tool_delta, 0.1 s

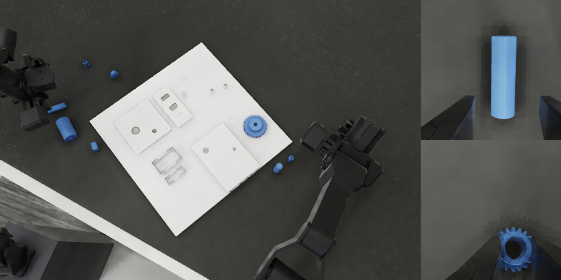R 320 862 239, 30 85 43, 80 2 -60, 11. L -430 843 360, 16 98 7, 36 0 -93, 30. Camera 897, -1 96 29, 100 1 0

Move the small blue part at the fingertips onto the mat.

R497501505500500500494 L500500500500500500500
